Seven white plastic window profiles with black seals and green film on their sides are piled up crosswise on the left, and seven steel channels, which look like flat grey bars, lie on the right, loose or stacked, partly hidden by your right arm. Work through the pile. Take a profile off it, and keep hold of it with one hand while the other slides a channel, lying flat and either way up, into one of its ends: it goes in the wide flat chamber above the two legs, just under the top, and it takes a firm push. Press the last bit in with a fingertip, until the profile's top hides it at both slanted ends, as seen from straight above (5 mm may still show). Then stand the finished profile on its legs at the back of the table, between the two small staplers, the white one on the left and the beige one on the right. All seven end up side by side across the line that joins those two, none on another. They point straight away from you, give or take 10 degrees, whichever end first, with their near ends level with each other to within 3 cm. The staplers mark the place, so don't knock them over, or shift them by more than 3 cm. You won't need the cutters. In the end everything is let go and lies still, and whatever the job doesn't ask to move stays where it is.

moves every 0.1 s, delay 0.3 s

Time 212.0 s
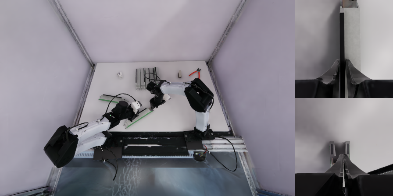C560 R502705342494600494557499418000 L475699329565562544556500417007

R463489484495499515500
R460486483494498517500 L500499502
R458485481493497519500 L501499502
R455483480492496520500 L501499503
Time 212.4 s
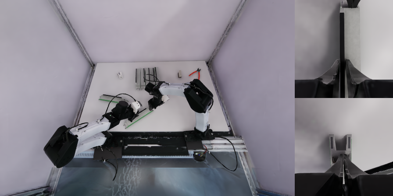C560 R499705340491599494557500418000 L475699329565562544556500417007

R486488498496499510500 L501499503
R517493517499501500500 L501499503
R521475519 L501493503
R523458519499501499500 L501486503
R514449511499501500500 L501481503
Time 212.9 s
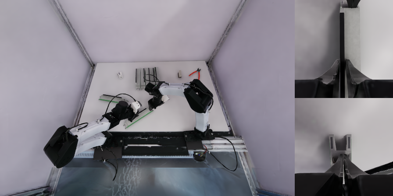C560 R499705340491599494557500418000 L475699329565562544556500417007

R505450500 L501477503
R505471494497499499500 L502478504
R507489492495500497500 L504478507502499499493
R507500492495500497500 L506478511504499497493
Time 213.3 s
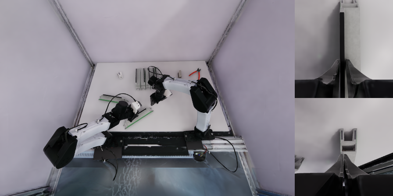C560 R502693347488599495555503417000 L474699328564564543556499417007

R504501495496500499500 L508478513505499496493
R501500497 L508478513506498496493
R500500498 L509478513506499496493
L509478514506498495493
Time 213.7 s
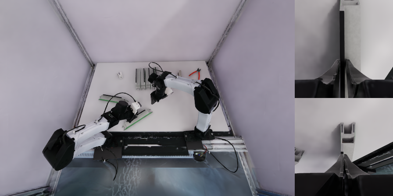C560 R503688345490599494556500417000 L473699326562567540556498417007

L509479514507498495493
L509480514508499495493
L509481514508499494493
L509482514507499494493
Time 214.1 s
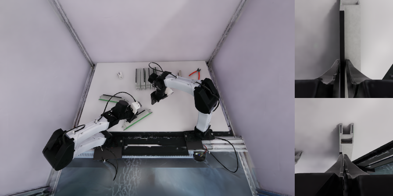C560 R504688345490599492556499417000 L472699326561569539556497417007

L508485512506499495493
L506489509505499496493
L504493506503499497493
L502497503
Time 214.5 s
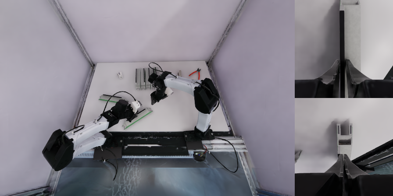C560 R503688344490599492556499417000 L473696327562567541556499417007

hold
hold
L499502499
L499502499
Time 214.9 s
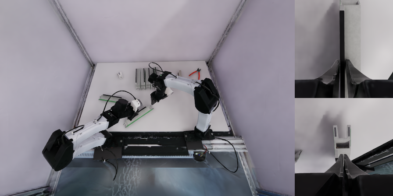C560 R503688344489599492556499417000 L475694329564563544557500418007

L499502499
L499502498
L500502498
L500502498
L499502498
L499502499
R513501509 L499502499
R526501517500499499500 L499502499
R547503526501494499540 L499487506
R563505529501488499540 L499472514
R573507522501478498540 L496458529500497500493
